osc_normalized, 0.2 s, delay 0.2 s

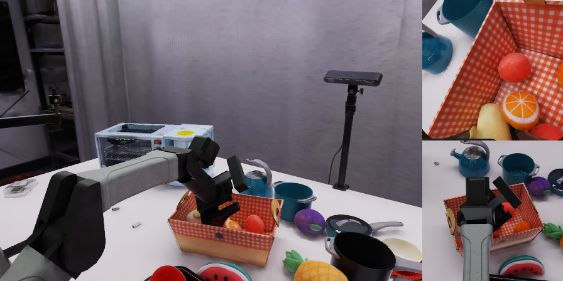R 638 89 65, 66 -8 -74, -57 -70 -43, 67. Camera 125 -378 477, 71 65 -28, 67 -74 -4

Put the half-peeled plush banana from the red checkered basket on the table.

[0.001, 0.017, -0.025, 0.000, 0.000, 0.000, -0.85]
